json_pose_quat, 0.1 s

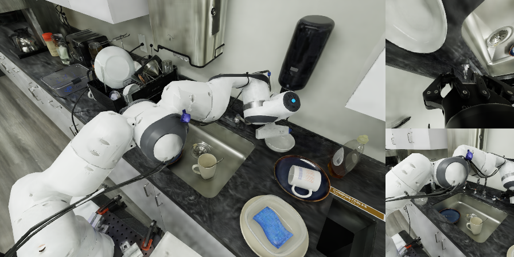R 804 -251 91, 47 39 -79, -65 76 -1, 46. Camera 35 -391 744, 60 38 -70, 54 -84 0
{"arm": {"position": [0.804, -0.251, 0.091], "rotation": [0.303, -0.332, 0.887, 0.106], "gripper": 0.046}}

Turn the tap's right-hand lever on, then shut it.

{"arm": {"position": [0.798, -0.251, 0.096], "rotation": [0.301, -0.333, 0.887, 0.110], "gripper": 0.045}}
